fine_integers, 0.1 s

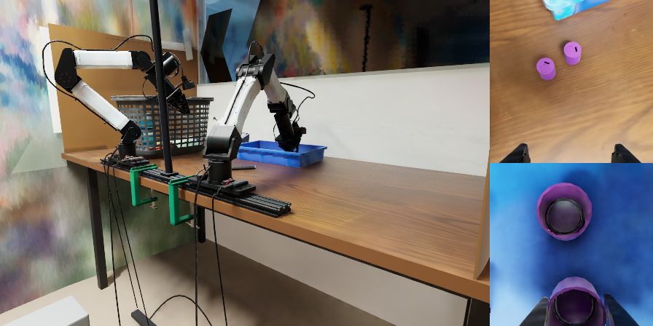R 542 -142 37, 46 -5 -88, -6 -100 2, 26. L 211 167 218, 60 -24 -76, -37 -93 0, 40. Camera -519 -792 242, 74 64 -20, 66 -75 0
54153,-14168,3733,30151,-876,7458,2563,21123,16686,21850,27825,-5338,10270,3990

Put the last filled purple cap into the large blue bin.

54028,-14255,2726,30281,-819,7228,1962,21129,16682,21858,27816,-5353,10287,4010
